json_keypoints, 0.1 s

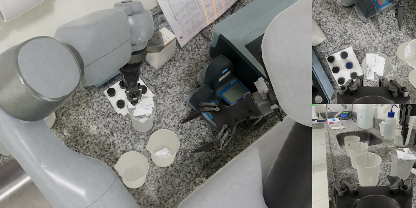R 269 -89 85, 31 84 -44, 94 -35 -1, 89. L 434 -30 124, 0 0 -100, -90 43 0, 32. Camera -8 238 1016, 38 -30 -87, -62 -79 0
{"right": {"points": [232.4, -190.5, 137.7, 218.5, -70.5, 85.1, 320.4, -108.1, 84.5]}, "left": {"points": [433.8, -30.2, 244.0, 410.4, -19.0, 124.0, 457.2, -41.4, 124.0]}}

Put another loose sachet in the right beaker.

{"right": {"points": [232.7, -190.5, 137.8, 218.4, -70.3, 85.3, 321.0, -108.2, 84.7]}, "left": {"points": [431.0, -33.3, 234.9, 410.5, -22.9, 114.9, 451.5, -43.8, 114.9]}}
